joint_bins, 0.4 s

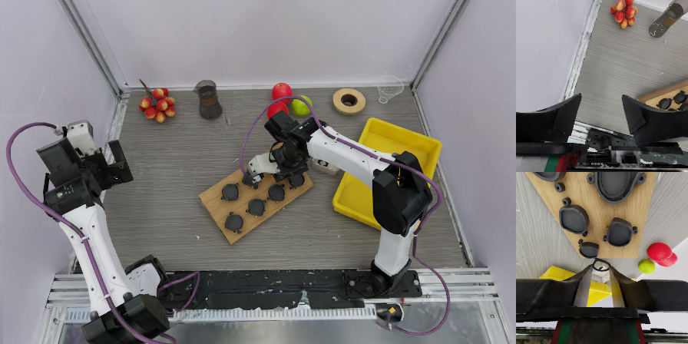R joints 40 106 85 -53 1 -74, 330 -73 118, 21 17 -96, 88 39 26, 36. L joints 30 52 60 -49 12 6, 235 406 253, 75 19 -63, 29 -96 5, 84. Camera -173 15 951, 50 1 -87, -1 -100 -2

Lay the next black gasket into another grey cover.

136 145 139 137 130 125 91 128 128 128 128 128 128 255
